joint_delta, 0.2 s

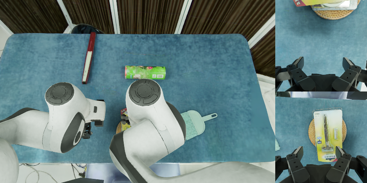R joints 26 -10 11 -153 2 143 163, 329 -2 158, 1 0 -100, -13 99 0, 70. L joints -3 -14 -6 -169 -3 155 33, 321 208 99, -1 0 -100, -99 -11 1, 85. Camera 183 3 829, 38 3 -92, 10 -99 1

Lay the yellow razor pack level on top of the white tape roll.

R499491497500515485444499
